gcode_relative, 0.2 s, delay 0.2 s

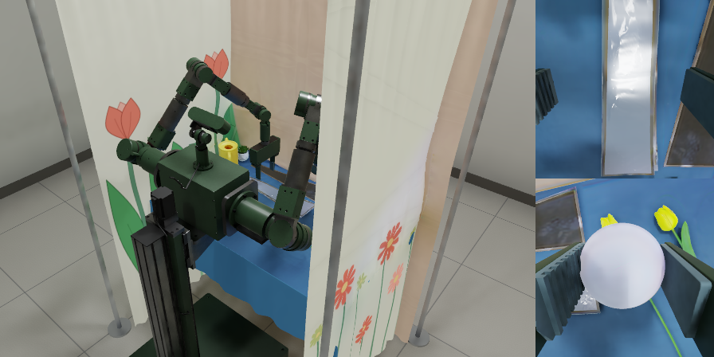R 502 -173 178, 45 -3 -89, -18 -98 -6, 45. L 481 140 113, 1 0 -100, 100 -2 1, 86. Camera -865 -1010 1289, 63 53 -56, 64 -76 0

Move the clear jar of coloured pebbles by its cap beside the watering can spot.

T1 G91 G1 X-45.8 Y17.3 Z-12.6 A-1.4 B1.2 C7.0 S30.1
